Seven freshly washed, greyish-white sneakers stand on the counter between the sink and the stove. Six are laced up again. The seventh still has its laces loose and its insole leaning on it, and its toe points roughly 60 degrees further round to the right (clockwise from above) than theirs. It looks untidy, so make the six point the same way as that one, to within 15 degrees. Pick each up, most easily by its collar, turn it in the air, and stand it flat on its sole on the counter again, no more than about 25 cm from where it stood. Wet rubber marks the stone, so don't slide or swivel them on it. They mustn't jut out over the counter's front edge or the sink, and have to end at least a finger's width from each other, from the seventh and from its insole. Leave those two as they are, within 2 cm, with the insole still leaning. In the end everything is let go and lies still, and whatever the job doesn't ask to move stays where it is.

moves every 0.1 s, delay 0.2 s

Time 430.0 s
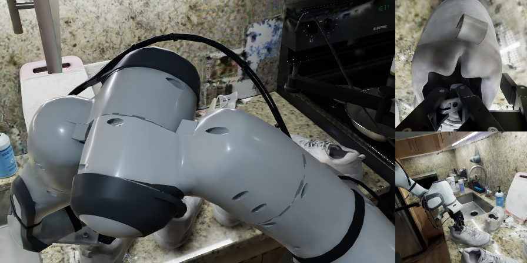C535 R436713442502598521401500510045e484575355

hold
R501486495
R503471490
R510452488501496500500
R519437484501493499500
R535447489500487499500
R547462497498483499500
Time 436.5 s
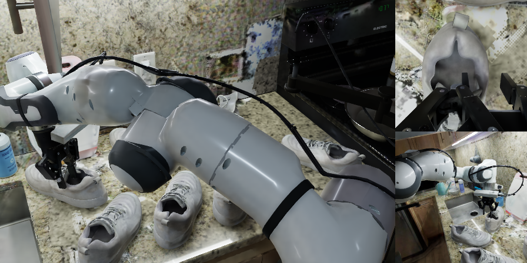C535 R416706484519597486458495409044e487612410

R501517495
R501510495
R500506495498500502460
R500505495498500502460
R500505494498500502460
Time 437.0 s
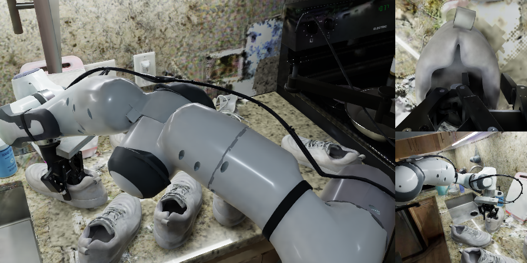C535 R418713484519597487458496409042e486615410

R499506492497499502467
R499506495498499502477
R500505496498499502480
R500505496498499502480
R500504496498500502481
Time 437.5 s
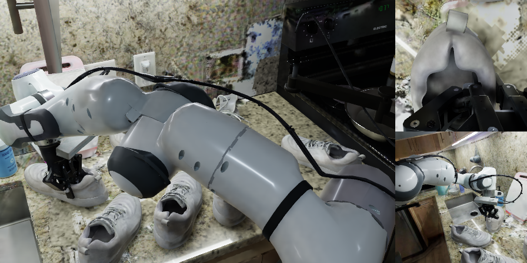C535 R418713484519597487458496409019e486614410

R500504496
R500503496
R500503496
R500503496
R501495496
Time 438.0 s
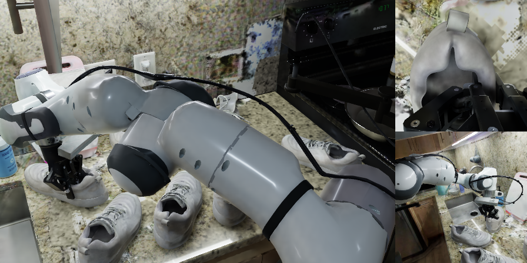C535 R418714483517598486458495409019e486613410

R503488495
R503477495
R503466495
R501461497
R500457500
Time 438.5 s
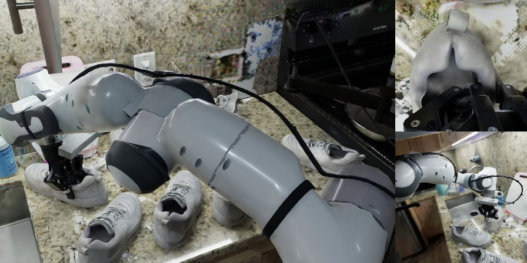C535 R418713482517597485458494409019e486610409

R501462502
R502470503
R503477504
R502481505
R502482505
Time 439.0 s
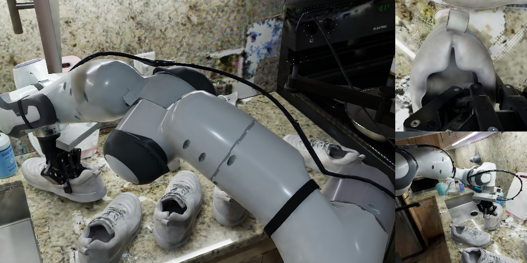C535 R418706481516597484458492410019e486605408

R501483506
R501486506
R500492505
R500498503
R499502502
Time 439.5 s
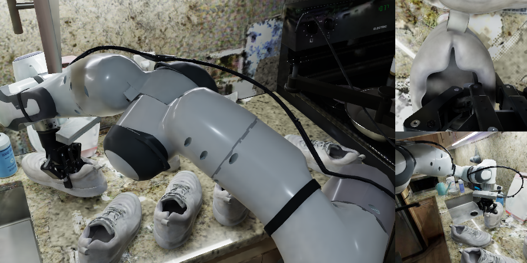C535 R419701481516597484457493410019e486603407

R499503502
R499503502
R499503502
R499503502
R499503502
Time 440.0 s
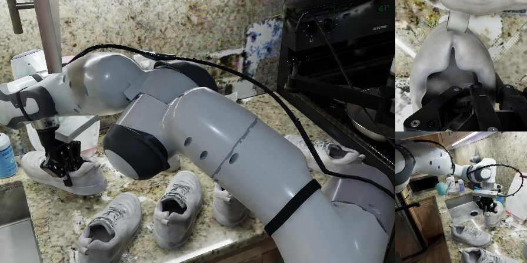C535 R419701481517597485458493409019e486603407

R499503502
R499502502
hold
hold
hold
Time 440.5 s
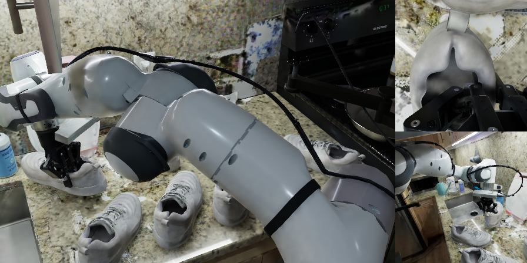C535 R418702482518597486459494409019e486604407

hold
hold
hold
hold
hold
hold
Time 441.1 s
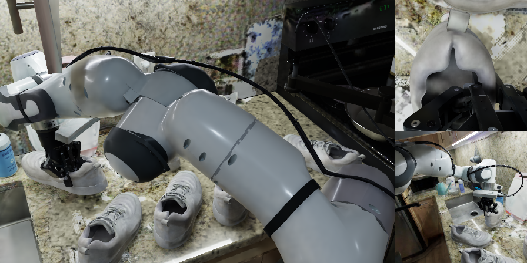C535 R419702482518597486458494409019e486604408

hold
R497500497500505501490
R495501496499510501490
R492501494499517501490
R489501492499522502490
R487501493499525502490
R487501494498527502490
R487501496498527502490
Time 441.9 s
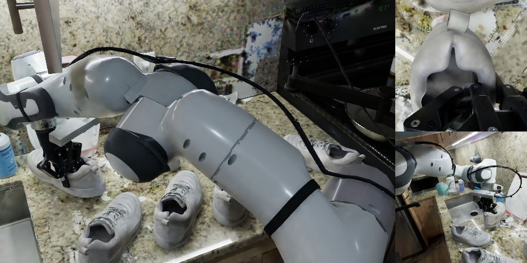C535 R417702481515597483441495420019e486604408

R487501497499528502490
R487501498499528502490
R487501499499528502490
R487501502500528503490
R487502505501528503490
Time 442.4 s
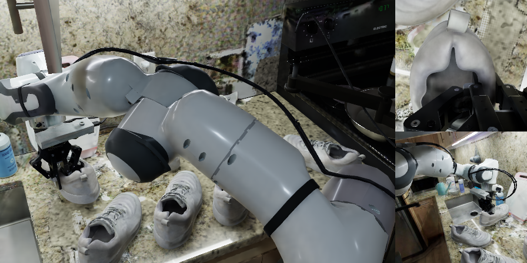C535 R413702479507597477416494445019e487605409

R488502507501528503490
R489503507501528502490
R491503507501529502490
R491503508501529502490
R492504509501529502490
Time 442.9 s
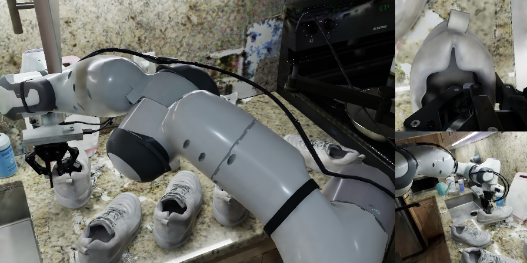C535 R408701480498597477403493477019e487605409

R493505509501529502490
R495513508501524502490
R497520507501518502490
R498523505501513501490
R499522504501509501490
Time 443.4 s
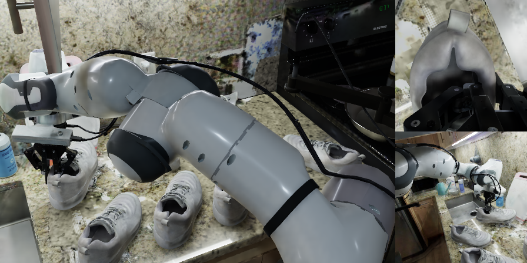C535 R405703484490597480401491508019e487606409

R499518503501506501490
R498514504501504501490
R498511504501503502490
R497510504501502502490
R496509504501502502490
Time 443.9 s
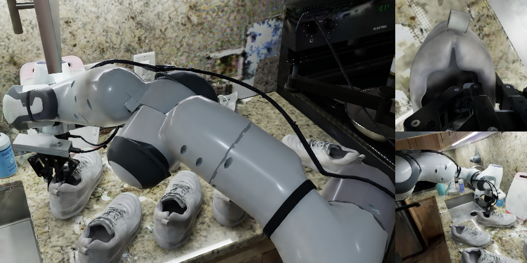C535 R405710484489597480401492515018e487609410

R497508504
R497507504501502502490
R498505503501502502526
R499504503501502502526
R499503503501502502526
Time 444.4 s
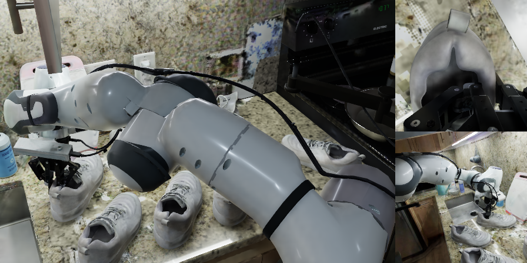C535 R405712484489597480401492515018e486611410

R500503502501502502519
R500503502501502502510
R500503501
R501504500
R501504500
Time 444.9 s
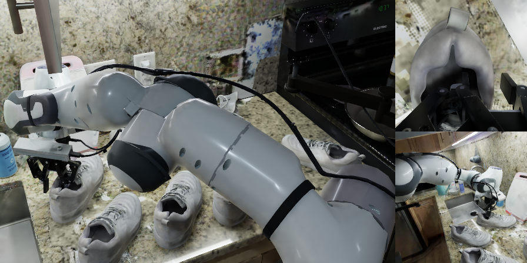C535 R405712484489598481401491515045e486611410

R503504499
R504504499
R504503499e501495500
R504503498
R504503498
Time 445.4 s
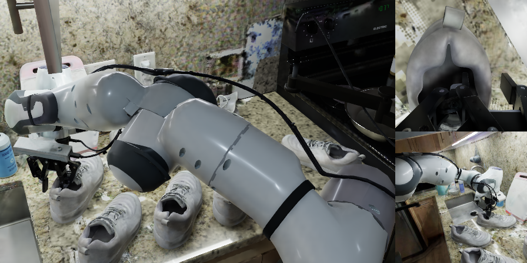C535 R404712485486597482402489517045e486610409

R504503498
R504502500
R503501501
R502500502
R501499502
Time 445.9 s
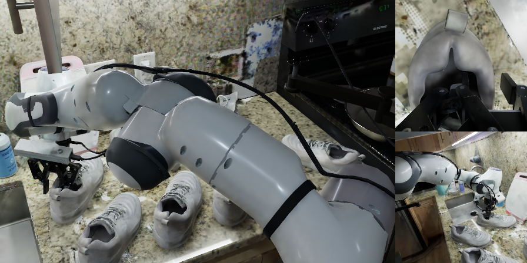C535 R405713484487597482402490517045e486609409

R501498503
R501498503
R500498502
R500499502
hold
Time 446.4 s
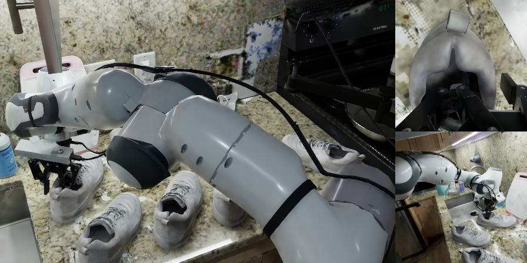C535 R405713484487597481402490517045e487608409

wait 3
R503485502
R508471504
R513452510500496500500
R517437512500492500500
R524444515500486500500
R530457518501481500500
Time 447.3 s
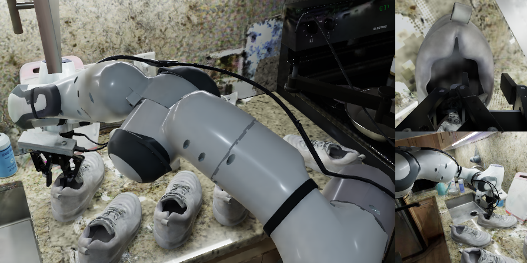C535 R408704489487598483401489513045e488605410

R525477512501485499500
R528491511501483499500
R530499511502480499500
R523500505501484499500
R527498508502483500500
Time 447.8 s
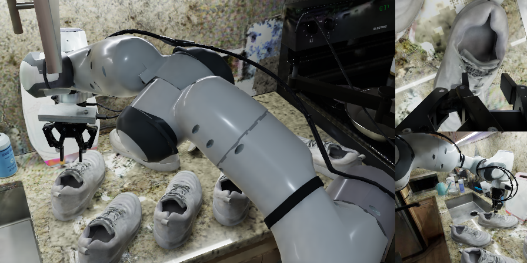C535 R419694498491598484401489489045e492599413

R530496510502481500500
R524495508502485500500
R527495511503484501500
R530496514504481501500
R524496510503484501500
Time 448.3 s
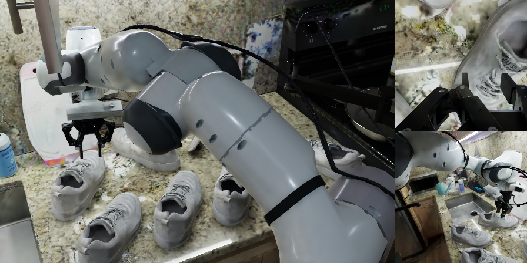C535 R430695503495599485406490467045e495597415

R527496512503484501500
R530495514504482502500
R525495511504485502500e510483501
R528495512503484502500
R530495513503482502500
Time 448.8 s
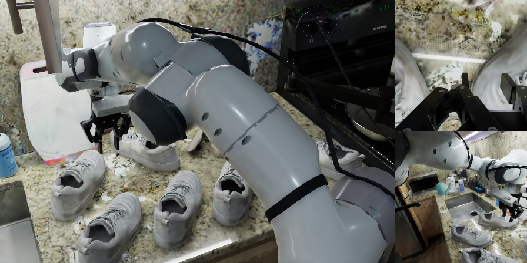C535 R442695511497599488416491446045e498594417

R525496511503484502500
R526496513503485502500
R524497512503486502500
R522497511503487502500
R518497509502489503500
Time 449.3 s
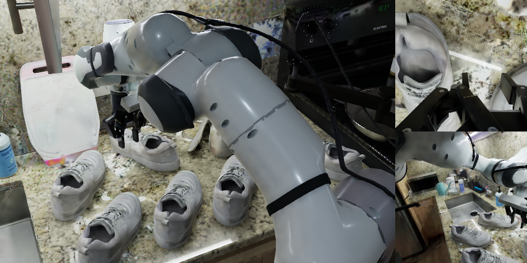C535 R455695518499600491430493429045e503591419

R514496506502491502500
R510496505501493502500
R506495503501495502500
R504495503501496502500
R503496502501497502500
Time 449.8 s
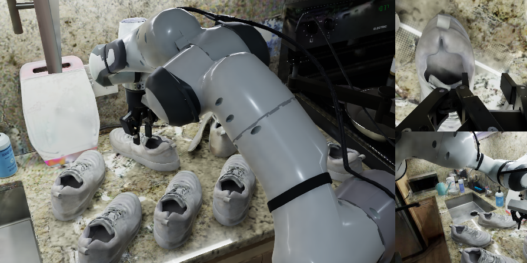C535 R463696522499600493440494421045e505589421

R503496502501497502500
R502496502502497502500
R502496502502498502500
R499496501
R497495499
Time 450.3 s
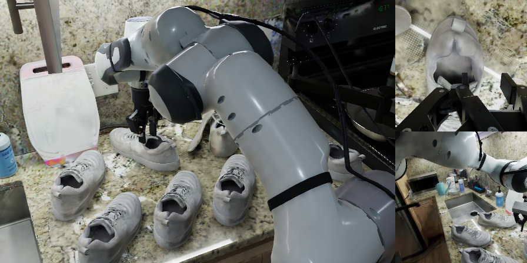C535 R466696524499600494444494418045e507589422

R496495498
R495495498
R495496498
R495496498
R496496498
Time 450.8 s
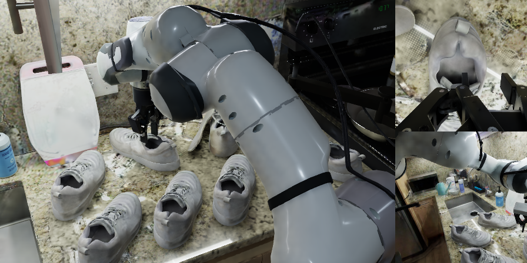C535 R467696524499600494444495417045e507588422

R497497498
R499498499
hold
hold
hold
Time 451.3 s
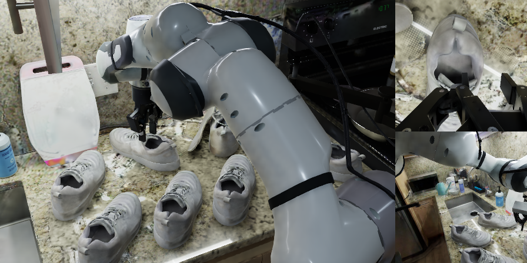C535 R466694524498600495444494417045e507587421

hold
hold
hold
hold
hold
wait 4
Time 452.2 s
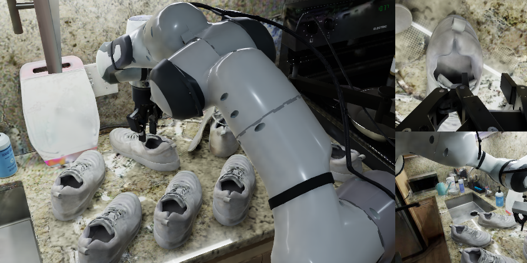C535 R466695523498600495444494418045e507588421

hold
R498516502
R496530503
R494539504
R494547504
R494549505
R495540506
R495531507
R496519507
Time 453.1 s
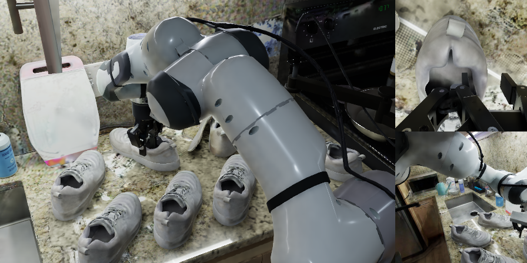C535 R465709522499600495444495418045e505593423

R497511506
R497506506499500502460
R497504506499500502460
R497504506499500502460
R497504505499500502467
